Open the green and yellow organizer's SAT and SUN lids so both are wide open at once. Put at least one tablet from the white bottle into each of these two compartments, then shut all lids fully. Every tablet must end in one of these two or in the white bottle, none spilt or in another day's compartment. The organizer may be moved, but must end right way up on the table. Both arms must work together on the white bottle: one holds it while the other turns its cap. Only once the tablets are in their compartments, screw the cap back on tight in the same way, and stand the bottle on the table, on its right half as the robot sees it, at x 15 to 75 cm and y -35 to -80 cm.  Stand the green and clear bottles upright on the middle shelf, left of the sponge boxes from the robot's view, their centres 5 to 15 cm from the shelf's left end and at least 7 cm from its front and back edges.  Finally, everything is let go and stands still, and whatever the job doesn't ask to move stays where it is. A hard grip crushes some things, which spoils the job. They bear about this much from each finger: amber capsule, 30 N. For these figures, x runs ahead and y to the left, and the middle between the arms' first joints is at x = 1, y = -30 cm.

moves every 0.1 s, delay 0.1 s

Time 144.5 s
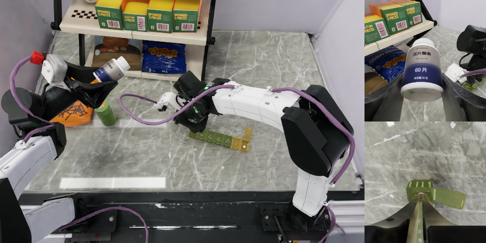C563 R508680335468595508529502596007 L455619347577483562563498422050

R505508497
R505508497
R504507497
R502503499
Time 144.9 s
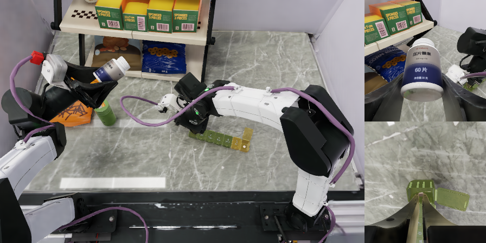C563 R509682334469595507529502596007 L455619347577483562563498422050

hold
hold
hold
hold
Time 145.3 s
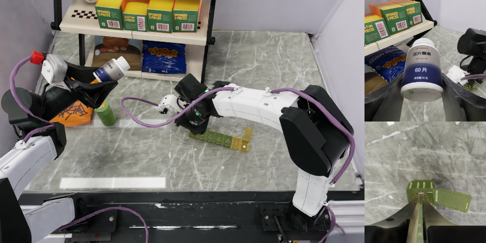C563 R509682334469595508529502596007 L455619347577483562563498422050

hold
R501500500499500500507
R500500500499500500507
R500500500499500500506
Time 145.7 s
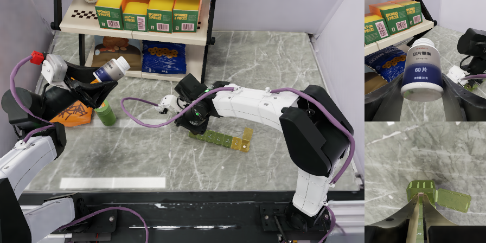C563 R508682334468595507528502596013 L455619347577483562563498422050

hold
hold
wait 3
R500486500
R500473500
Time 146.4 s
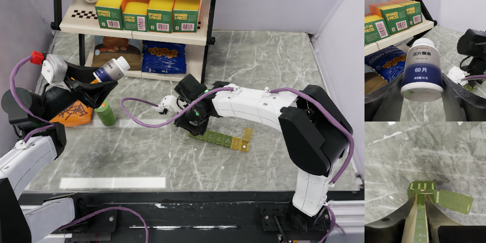C563 R509682333469595506528503596013 L455619347577483562563498422050

R503461504500501499540
R505450508501503500540
R518458515502508500532
R532469520501513499505
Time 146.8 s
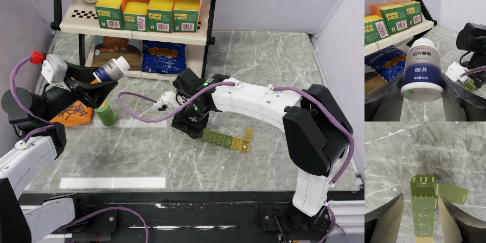C563 R509675334470595505529504596053 L455619347577483562563498422050

R541481523501516498500
R544488523500518497500
R544492521501518496500
R545493519501519496500
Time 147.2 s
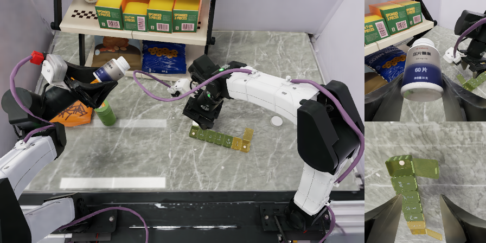C563 R521673342473596507543505590056 L455619347577483562563498422050

R548495517501520495500
R551496514500520495500
R551496512500520494500
R551495510500520494500
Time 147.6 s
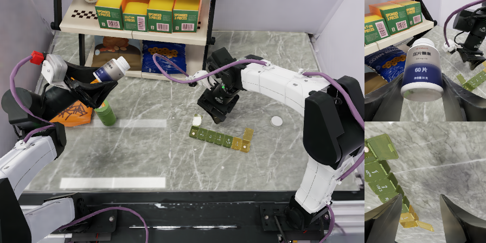C563 R534674347478597509558505581056 L455619347577483562563498422050

R552495508500520494500
R550495506500520495500
R552495503500520495500
R552495502500520494500
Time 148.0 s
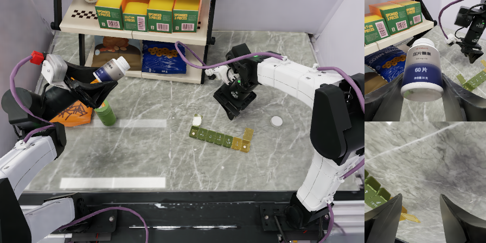C563 R548676351483598511572505569056 L455619347577483562563498422050

R550495500500519494500
R550495498500520494500
R550496495499520494500
R548496493499520494500
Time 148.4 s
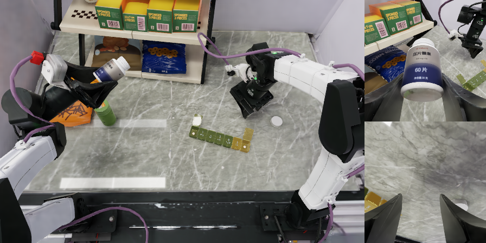C563 R564678352489599510585504553056 L455619347577483562563498422050

R546495492499519494500
R541495491499517494500
R535494490499515495500
R530493491500513495500
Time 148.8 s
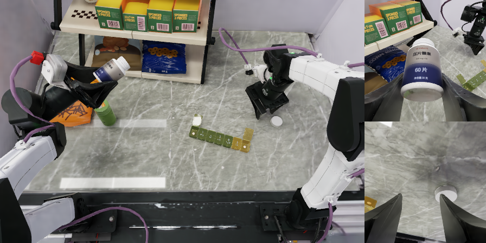C563 R575679351493599509592503540056 L455619347577483562563498422050

R525493491500511495500
R519492492501508496500
R517492492501507496500
R515492492500507496500
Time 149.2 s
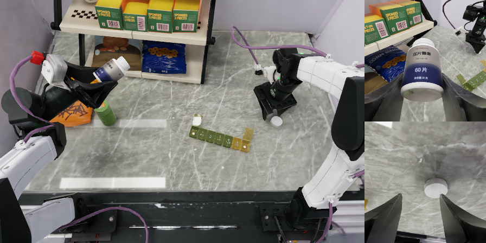C563 R579679350494599509594503535056 L455619347577483562563498422050

R516492493500507496500
R516493493500507496500
R517493492500507496500
R517493492500507496500
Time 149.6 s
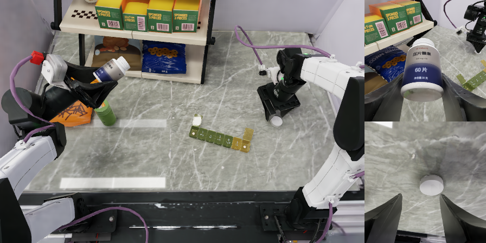C563 R582679349495600508595502531056 L455619347577483562563498422050

R514493492500506496500
R510493493500505496500
R508493493501504496500
R507493493501504496500
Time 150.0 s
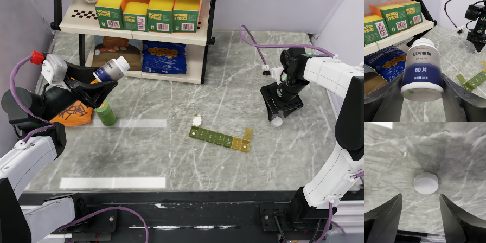C563 R583679349495600508596502529056 L455619347577483562563498422050

R507493493501504497500
R506492495501503497500
R506492497501503497500
R505495498501502498500
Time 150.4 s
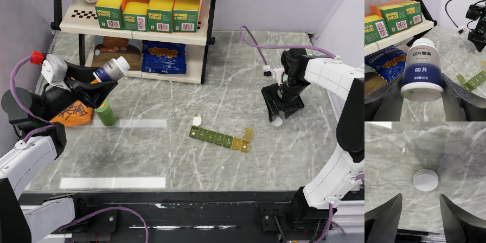C563 R584678348497600509596500527056 L455619347577483562563498422050

R503499497
R501501498
hold
hold
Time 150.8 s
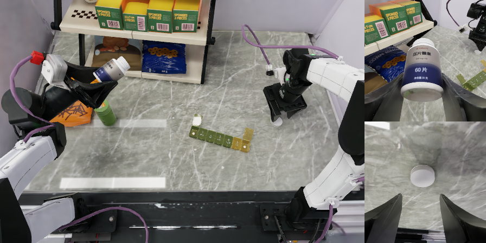C563 R585677347499600509597499526056 L455619347577483562563498422050

hold
R500508500497500500500
R501514500495500500500
R501515500495500500500
R501518501494500500500
R501517503495500500500
R502515504495500500500
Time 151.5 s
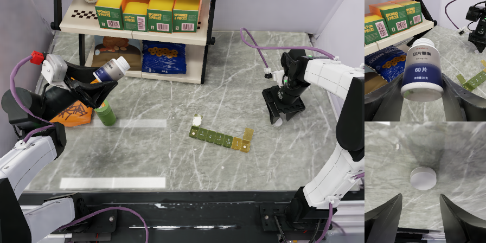C563 R585682346499600503597500525056 L455619347577483562563498422050

R502512506497500500500
R502510507498500500500
R501509507498500500500
R501511508
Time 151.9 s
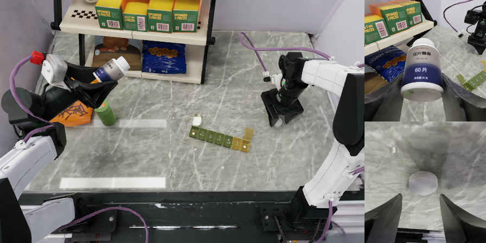C563 R585684345499600500597501525056 L455619347577483562563498422050

R501512508497500500500
R501510508
R501507509
R501504507
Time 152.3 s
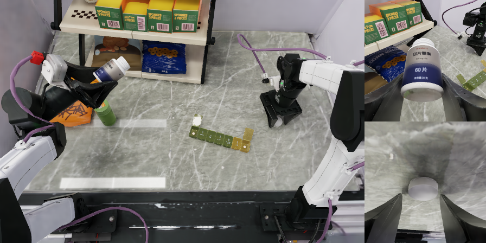C563 R585686346499600498597502525056 L455619347577483562563498422050

R501503507
R501503507
R501503506
R500503503
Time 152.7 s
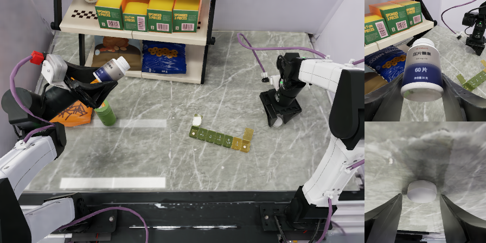C563 R585687347499600498597502525056 L455619347577483562563498422050

R500501500
hold
hold
hold
R500500500500500500460 L512500492500506500490
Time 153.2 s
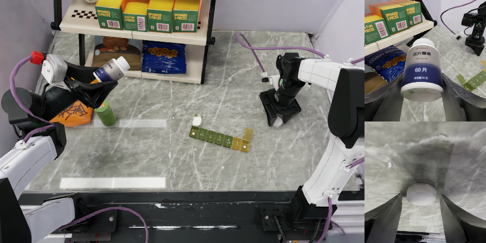C563 R585687347499600498597502525051 L455619347577483562563498422050

R500500500500500500460 L524500483500511500490
R500500500500500500460 L534500475500515500490
R499500500500500500464 L542500468500518500490
R499500500500500500464 L543501465500519500490
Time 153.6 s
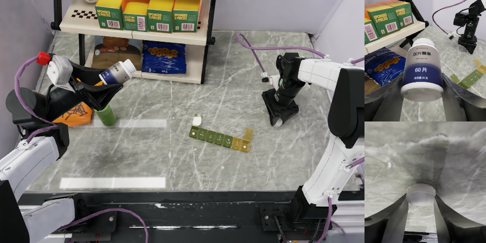C563 R586687347499600498597502525037 L464618341584483552552498415050

R500500500500500500464 L530501474500514500490
R500492500 L529503475499513500490
R500484500 L530503474499514500490
R500476501 L538504467499517500490
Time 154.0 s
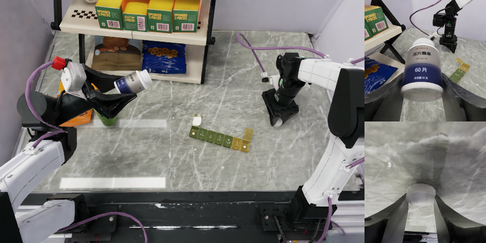C563 R586686347499600497597502525037 L473618334590483539540499408050

R500479501 L528503474499513500490
R499473499 L528504475499513500490
R498467497502499501490 L529503474499513500490
R497459497503499502490 L537503469498517500490
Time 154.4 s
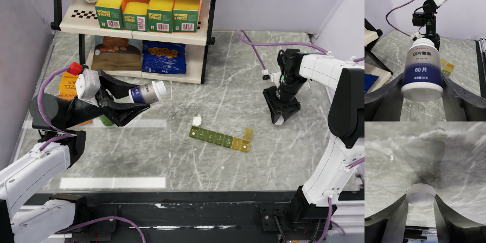C563 R586681347499600495597502525038 L483618327595483525526499403050

R497464500504499502490 L527503477498512500490
R491466496505498506490 L526503479498511500490
R485469490506497509490 L528503479498512500490
R479467486507496513490 L535503475498515500490
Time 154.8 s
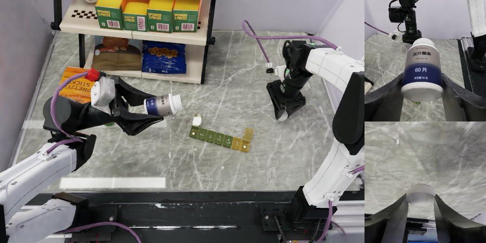C563 R585673348497600499597503525038 L490618319598483513513499401050

R472464481510494517490 L534502478499513500490
R466465475510492521490 L530497482501511500490
R470476477507492518490 L520492491503506499490
R467476478507492520490 L512492498503502498490
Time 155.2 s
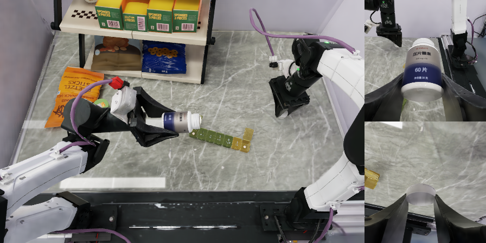C563 R578661343482598511594514530038 L500620311599484498497497400050

R465477479508491521490 L505496504
R469482480507492519490 L504497504
R466476480509491520490 L503495503
R464473480511491522490 L503495502
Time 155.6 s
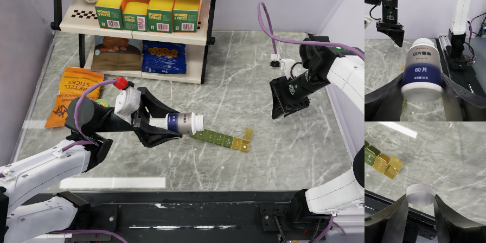C563 R571655338468593516590525536038 L501620311599484498498496400050

R468480482508492519490 L502495502
R466476481509491521490 L502495502
R463474482511491523490 L501496502
R468480483509491520490 L501498501
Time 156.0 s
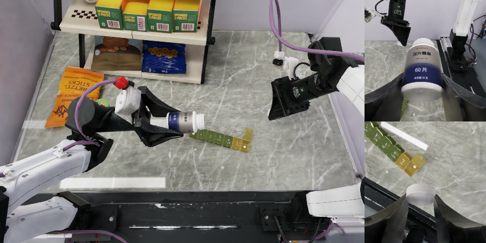C563 R565648333453586522583535542038 L501619312599483499498498400050

R465476482511491521490
R462472484513490523490
R466478486510491520490
R463474484512490522490
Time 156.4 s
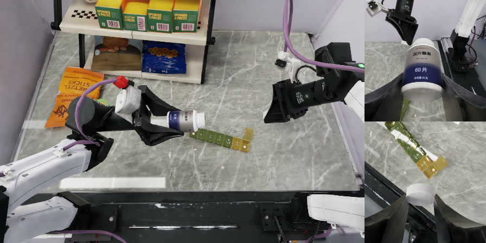C563 R558641328440575526575542550038 L501619312598483499498498400050

R461470484512490523490
R466477486510491521490
R464471484511491522490
R462469484512490524490
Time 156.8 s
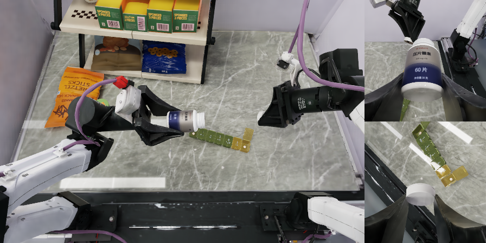C563 R552635325430565529567547557038 L501619312598483499498498400050

R466475485510491521490
R465470483512490522490
R464467483513490524490
R468473486510491521490
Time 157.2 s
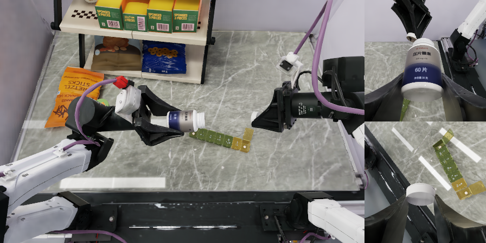C563 R544628320419550531556551565038 L501619312598483499498498400050

R467469484512490522490
R466465484513489523490
R470472485511490520490
R467470484511489520490
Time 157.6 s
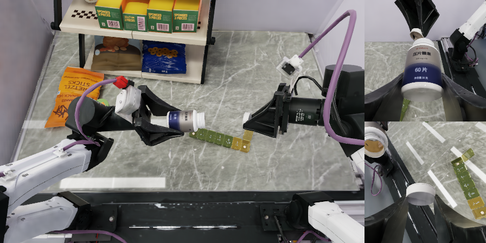C563 R535620315410530530542554573038 L501619312598483499498498400050

R467469486510489518490
R469475487508489516490
R471480491505488512490
R474486495503489509490
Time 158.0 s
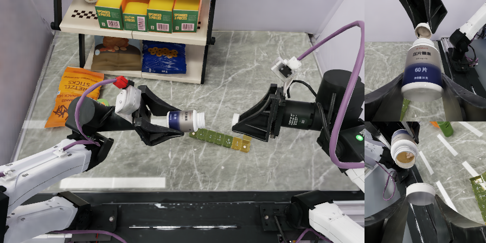C563 R527614312405518524530555578038 L501619312598483499498498400050

R476492496501489506490
R478495496501489504490
R484494496502492504490
R487490496504492504490
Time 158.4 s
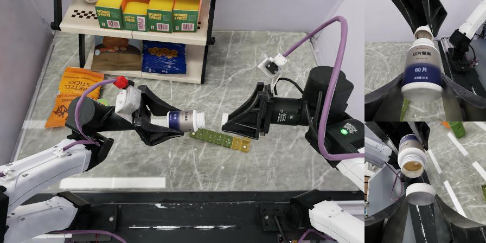C563 R522617312403519517525560576038 L501619312598483499498498400050

R488486496505493504490
R486487497505492504490
R485488496504491503490
R485488496504491503490
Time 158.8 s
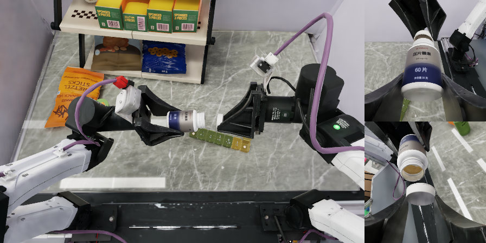C563 R519617313403519513522562575038 L501619312598483499498498400050

R489487496505492504490
R492488495505494504490
R495488494505495504490
R495488494506495504490
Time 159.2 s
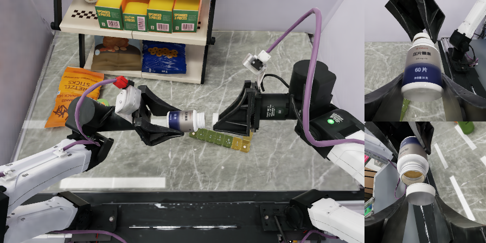C563 R518617313403519511521563575038 L501619312598483499498498400050

R495488495506495504490
R495488494506495504490
R496488495506495504490
R497490497505497503490
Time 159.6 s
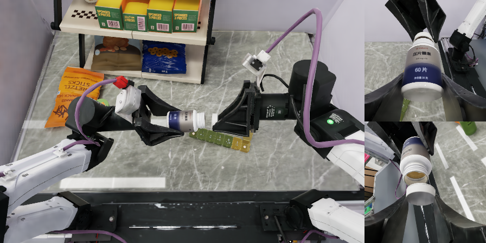C563 R517615312402517508517561578038 L501619312598483499498498400050

R498493499503498502490
R499496499
hold
hold
